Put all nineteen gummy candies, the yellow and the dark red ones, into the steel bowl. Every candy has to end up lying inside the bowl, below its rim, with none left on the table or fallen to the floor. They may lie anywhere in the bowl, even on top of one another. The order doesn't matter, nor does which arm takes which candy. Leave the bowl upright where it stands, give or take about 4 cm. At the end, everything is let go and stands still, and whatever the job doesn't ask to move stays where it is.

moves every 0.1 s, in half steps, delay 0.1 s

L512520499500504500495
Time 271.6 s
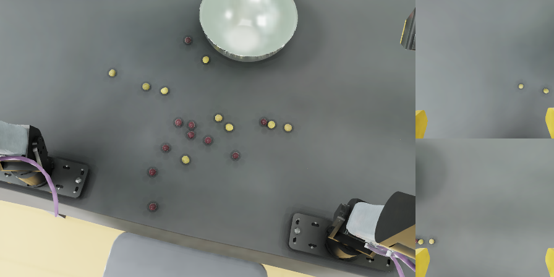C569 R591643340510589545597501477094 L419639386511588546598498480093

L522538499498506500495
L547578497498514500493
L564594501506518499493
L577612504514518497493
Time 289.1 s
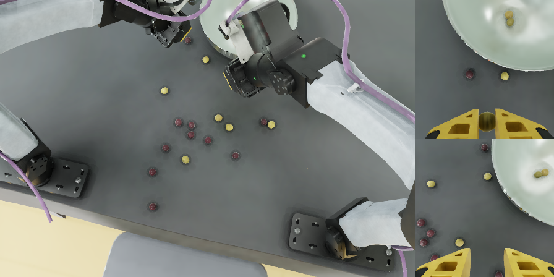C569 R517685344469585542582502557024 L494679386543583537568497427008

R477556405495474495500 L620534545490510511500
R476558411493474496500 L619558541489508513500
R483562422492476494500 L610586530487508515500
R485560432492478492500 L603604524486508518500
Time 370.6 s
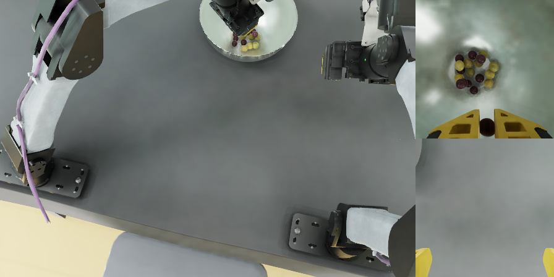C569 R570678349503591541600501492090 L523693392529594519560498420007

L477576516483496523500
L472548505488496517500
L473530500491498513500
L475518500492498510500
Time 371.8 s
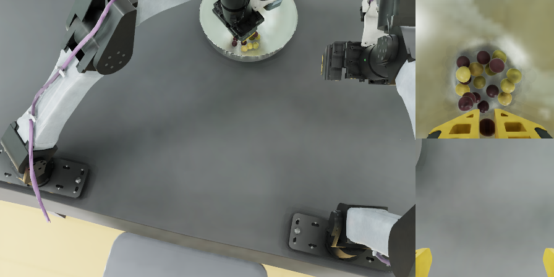C569 R570678348502591541600501492090 L521703394519597513562498421007

L497504497
L499504496
L499504496
L501502498
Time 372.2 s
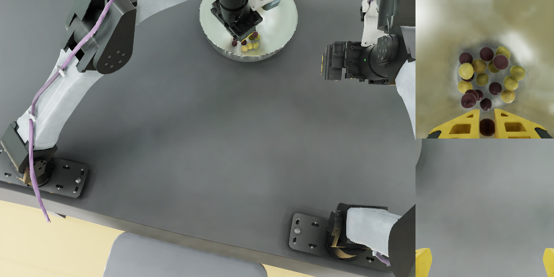C569 R570678349502591541600501492090 L521703394519597512562498421007

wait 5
L502494500501502498517
L502482500503502497517
L500460498506500492511
L496436499508500490500
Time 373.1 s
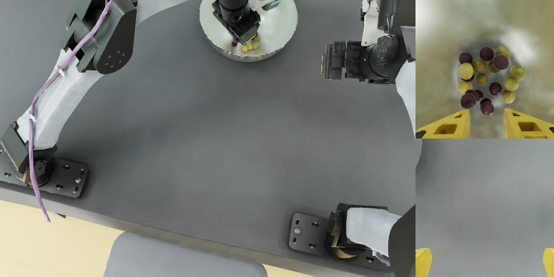C569 R570678349502591542600501492090 L521704394518598512562498421023

L483398498513498485500
L473352500519498477500
L449326502522492472500
L428324508523488470500
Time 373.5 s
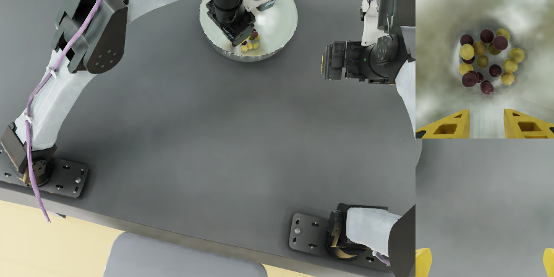C569 R570678349502591542600501492090 L515694392520597514562498422023

L399356508520484474500
L383386508519480479500
L367416502517476484500
L360432500517474484500
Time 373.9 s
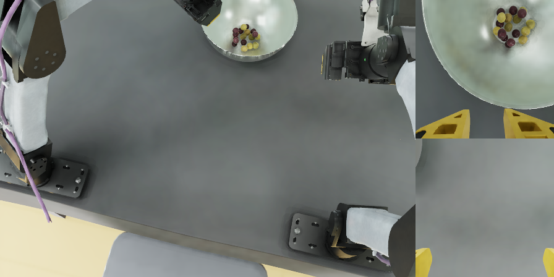C569 R570678349502591542600501492090 L494679390523595520571498429023

L355444497518470483517
L353452497520468483517
L359462498523466484526
L366468498525464484517
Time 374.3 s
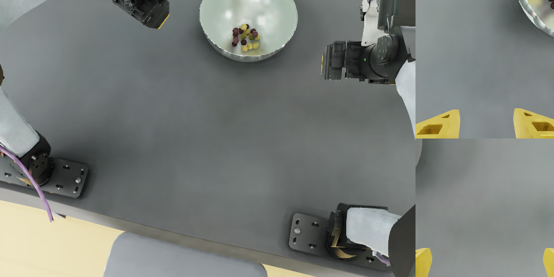C569 R570678349502591542600501492090 L466677387520595525582498443048

L385474500525466486526
L397478501524468488517
L429476505524478488526
L452478508522484490517
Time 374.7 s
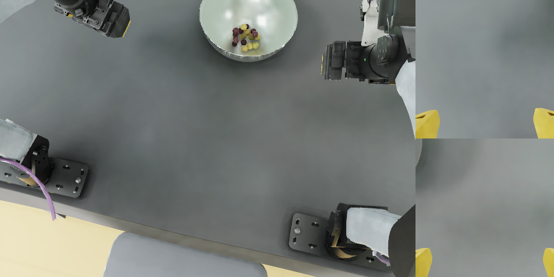C569 R570678349502591542600501492090 L446677383516593532592498460081

L482476513520492491509
L498474515521498493500
L504474517519500493500
L504474516519500493500
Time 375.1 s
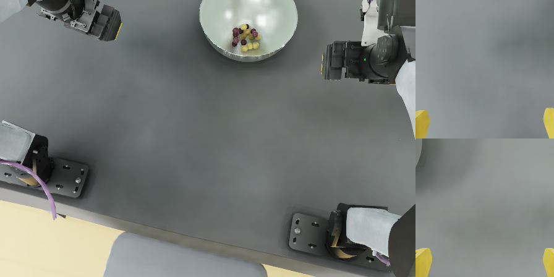C569 R570678349502591542600501492090 L443677383516593534593498463089

L504472516518500491500
L504472516518500491500
L503476514515500494500
L503484512511500495500
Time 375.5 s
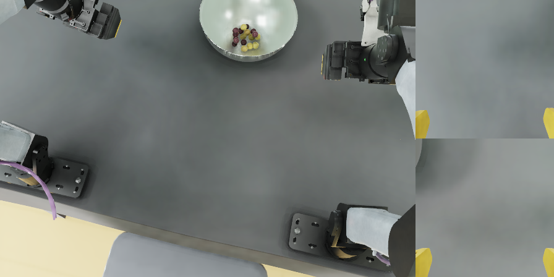C569 R570678349502591542600501492090 L443675384518590539593498463089

L501496506
hold
hold
hold
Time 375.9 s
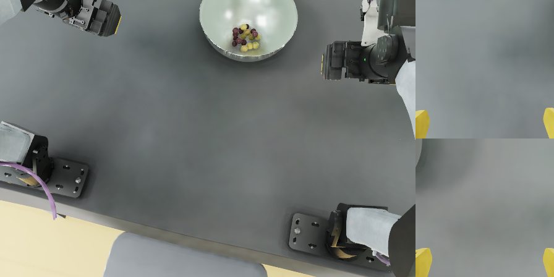C569 R570678349502591542600501492090 L443674385519589541593498463089

hold
hold
hold
hold
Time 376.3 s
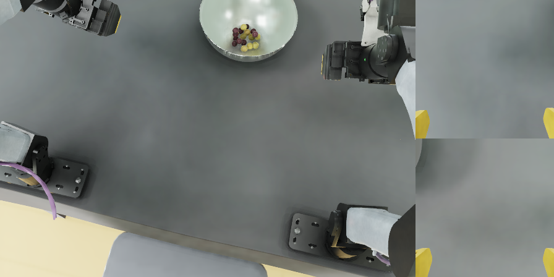C569 R570678349502591542600501492090 L443674385519589542593498463089

hold
hold
hold
hold
